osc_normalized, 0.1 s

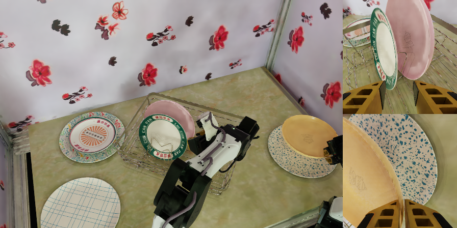R 198 -446 89, 44 1 -90, -90 1 -44, 3. L 382 -36 149, 81 35 -48, 35 -93 -10, 33. Camera -196 262 964, 64 -24 -73, -35 -94 0

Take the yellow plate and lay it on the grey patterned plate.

[0.000, 0.000, 0.000, 0.000, 0.000, 0.000, 1.00, 0.002, 0.000, -0.002, 0.000, 0.000, 0.000, 0.30]
